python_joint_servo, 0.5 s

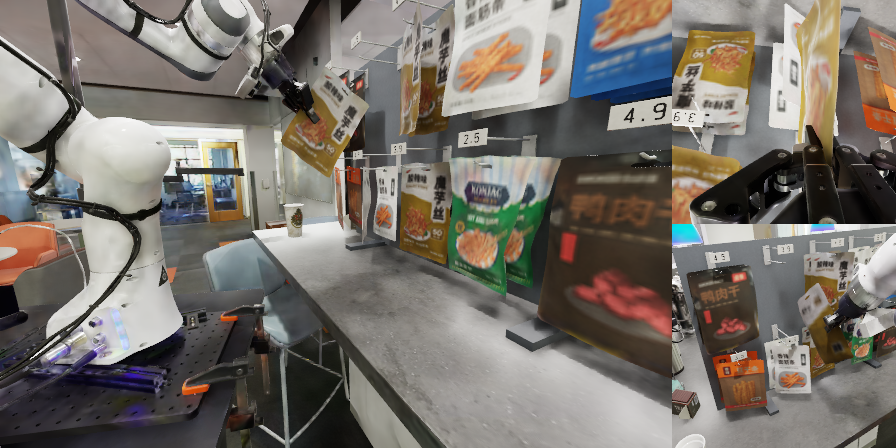R joints 49 -52 -10 -154 -33 139 35, 367 240 433, 62 24 -75, -38 93 -1, 7. Camera 316 -531 291, 13 97 -19, 99 -14 -3
arm.servo_j([0.859, -0.913, -0.177, -2.688, -0.569, 2.433, 0.604])
arm.gripper.move(0.007)

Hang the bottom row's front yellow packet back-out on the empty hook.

arm.servo_j([1.100, -0.978, -0.525, -2.654, -0.544, 2.660, 0.117])
